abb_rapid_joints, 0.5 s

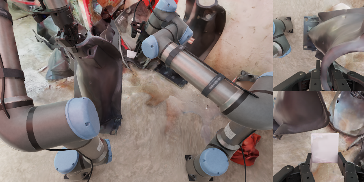R joints -46 -98 -77 -76 104 -48, 504 35 407, 7 39 -92, 100 4 9, 49. L joints -74 -89 -57 -135 87 -71, 393 302 531, -16 -11 -98, 99 -7 -15, 17. Camera -134 40 980, 57 -2 -82, 1 -100 3
T_ROB_R: MoveAbsJ [-46.3,-98.2,-77.0,-75.6,104.0,-48.0], vmax, fine, tool0;
T_ROB_R: g_MoveTo 49.1;
T_ROB_L: MoveAbsJ [-74.3,-89.0,-57.2,-134.8,86.8,-71.4], vmax, fine, tool0;
T_ROB_L: g_MoveTo 16.7;

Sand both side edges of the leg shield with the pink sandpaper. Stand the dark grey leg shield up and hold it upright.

T_ROB_R: MoveAbsJ [-43.1,-93.0,-86.7,-60.4,95.9,-63.9], vmax, fine, tool0;
T_ROB_R: g_MoveTo 38.0;
T_ROB_L: g_MoveTo 0.3;
